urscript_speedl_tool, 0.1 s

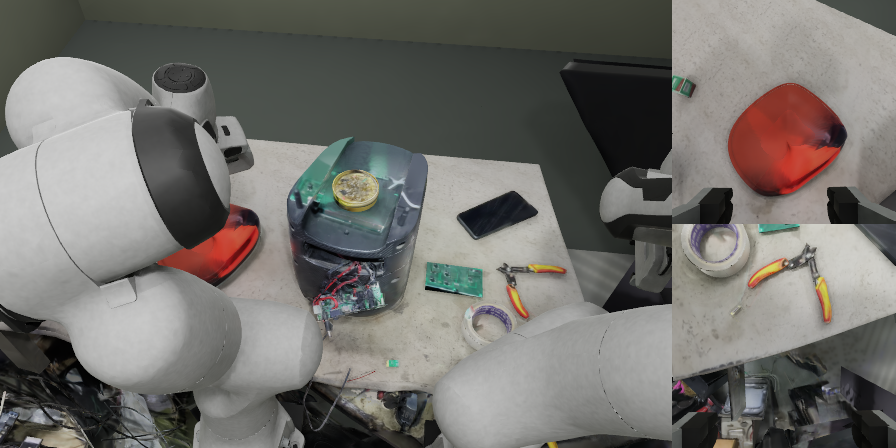R 521 790 580, 0 100 0, 31 0 95, 77. L -248 739 702, -12 97 19, 91 3 42, 53. Camera 971, 0 77 64, 100 0 0

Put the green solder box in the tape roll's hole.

speedl(in_tool([0.000, 0.000, 0.000, 0.00, 0.00, 0.00]), a=5) # right
rq_move(0) # right
speedl(in_tool([0.046, -0.107, 0.085, 0.02, -0.11, 0.16]), a=5) # left
rq_move(77) # left
